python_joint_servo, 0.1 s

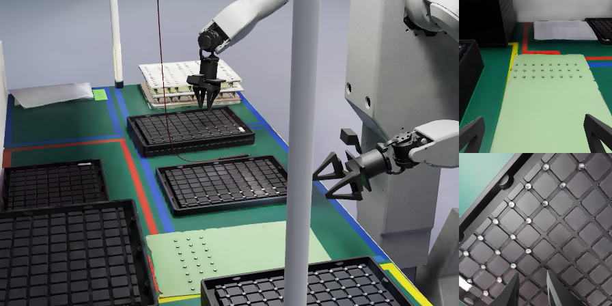R joints -59 -91 90 102 -39 -35 37, 425 -534 119, 15 14 -98, 75 -67 1, 26. L joints -50 4 9 -140 8 19 5, 334 270 190, 95 -2 -32, -2 -100 0, 89. Camera 916 1650 891, -23 -89 -39, -97 25 0
right.servo_j([-1.026, -1.591, 1.570, 1.773, -0.673, -0.614, 0.651])
right.gripper.move(0.026)
left.servo_j([-0.872, 0.066, 0.159, -2.435, 0.134, 0.330, 0.080])
left.gripper.move(0.089)

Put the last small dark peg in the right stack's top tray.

right.servo_j([-1.026, -1.586, 1.578, 1.773, -0.665, -0.623, 0.659])
right.gripper.move(0.027)
left.servo_j([-0.872, 0.066, 0.164, -2.437, 0.135, 0.331, 0.080])
